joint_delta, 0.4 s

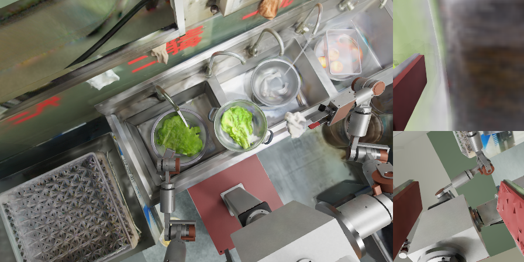R joints 109 -57 -65 -88 121 116 55, 306 -381 279, -4 100 -9, -42 -9 -90, 52. L joints -99 -96 117 -84 0 91 113, 461 277 -179, 4 -5 -100, -64 76 -6, 42. Camera 401 123 1179, 11 -6 -99, -45 -89 0

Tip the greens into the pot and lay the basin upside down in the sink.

R500500500500500500500499 L500500500498501500500472
